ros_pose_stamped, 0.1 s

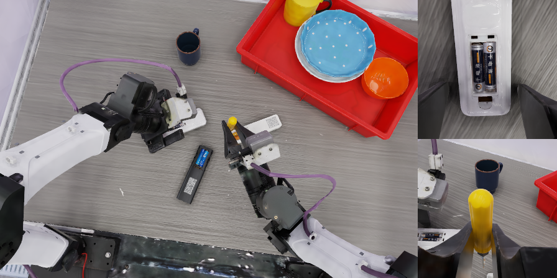R 314 -24 167, 87 49 5, 50 -87 0, 15. L 325 134 18, 25 -50 -83, -90 -44 -1, 71. Camera 145 1 756, 22 2 -98, 13 -99 0
right_pose: {position: {x: 0.3139, y: -0.0240, z: 0.1672}, orientation: {x: -0.664, y: -0.178, z: -0.702, w: 0.185}}
right_gripper: {position: 0.0151}
left_pose: {position: {x: 0.3251, y: 0.1339, z: 0.0181}, orientation: {x: 0.810, y: -0.507, z: 0.253, w: 0.153}}
left_gripper: {position: 0.0709}

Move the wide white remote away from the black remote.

right_gripper: {position: 0.0001}
left_pose: {position: {x: 0.3218, y: 0.1357, z: 0.0184}, orientation: {x: 0.795, y: -0.497, z: 0.296, w: 0.185}}
left_gripper: {position: 0.0712}
